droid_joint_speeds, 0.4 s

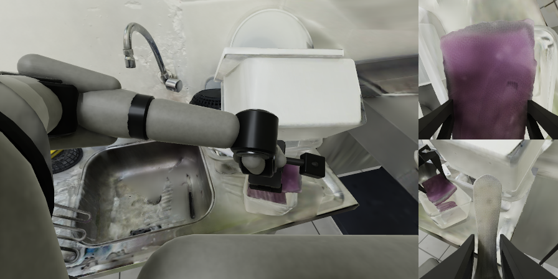R joints 54 23 92 -141 51 29 -88, 267 -362 243, 73 61 -32, 64 -76 0, 25. L joints -64 27 -85 -128 24 65 -11, 354 -88 147, 28 -33 -90, -91 21 -36, 66. Torso joints 709. Base. Camera 62 61 577, 69 0 -73, 0 -100 0

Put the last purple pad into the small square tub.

[0.00, 0.00, 0.00, 0.00, 0.00, 0.00, 0.00, 1.00, 0.00, -0.02, 0.00, 0.06, 0.00, 0.03, -0.06, 0.72, 0.000, 0.000, 0.000, 0.000]
